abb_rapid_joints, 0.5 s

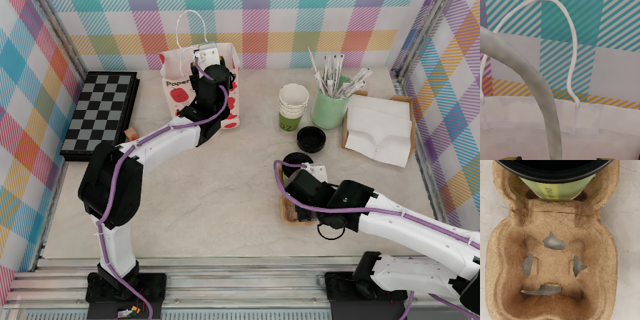R joints 55 61 46 -56 21 46, 179 -159 139, 48 5 -88, 9 -100 0, 13. L joints -35 109 83 19 -45 -10, 516 94 298, 98 19 -9, 19 -98 7, 31. Camera -171 2 949, 51 1 -86, 0 -100 -1
T_ROB_R: MoveAbsJ [54.8,60.6,46.5,-55.6,21.4,45.7], vmax, fine, tool0;
T_ROB_R: g_MoveTo 13.5;
T_ROB_L: MoveAbsJ [-34.8,109.1,83.1,18.7,-45.0,-9.7], vmax, fine, tool0;
T_ROB_L: g_MoveTo 30.9;

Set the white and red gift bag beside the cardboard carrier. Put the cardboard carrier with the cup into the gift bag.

T_ROB_R: MoveAbsJ [55.7,64.0,37.8,-43.5,24.5,48.5], vmax, fine, tool0;
T_ROB_R: g_MoveTo 12.9;
T_ROB_L: MoveAbsJ [-34.5,109.2,83.1,19.8,-44.7,-10.1], vmax, fine, tool0;
T_ROB_L: g_MoveTo 30.2;
